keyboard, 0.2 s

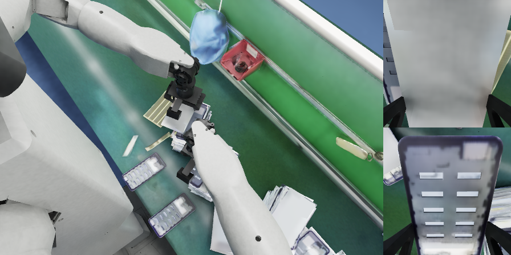R 39 774 254, 9 100 0, -82 7 57, 76. L -26 783 471, -6 100 5, -92 -7 38, 84. Camera 940, 0 90 43, 100 0 0

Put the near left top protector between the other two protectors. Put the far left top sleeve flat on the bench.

R> a41 r4 s19 k2 e6 j3 x6 L> a30 f1 w38 k1 e5 x6
